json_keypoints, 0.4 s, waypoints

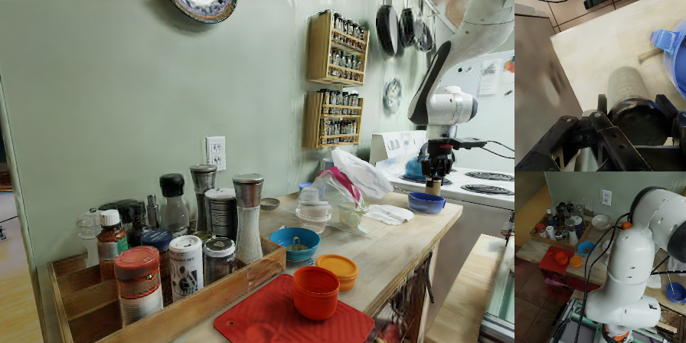R 302 -348 79, -2 1 -100, 35 94 0, 50. Camera 63 758 303, 74 -65 -19, -66 -75 1
{"arm": {"points": [304.5, -348.3, 198.9, 290.2, -380.2, 78.9, 314.8, -315.0, 78.9]}}

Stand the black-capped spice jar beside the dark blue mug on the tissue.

{"arm": {"points": [303.3, -350.0, 198.9, 285.8, -396.4, 79.2, 319.5, -304.4, 78.7]}}
